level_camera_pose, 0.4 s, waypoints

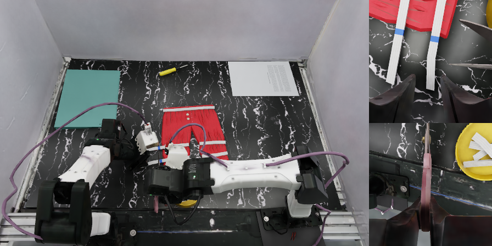R -45 800 242, -32 88 36, 95 29 13, 9. L -127 890 399, 67 69 26, 37 0 -93, 33. Camera 945, 2 85 53, 100 -2 0
R489700310468588536595529513009 L468723350567569526537500407033

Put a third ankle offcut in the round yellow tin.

R492704312475589540597521512000 L468726347567571522535497406034
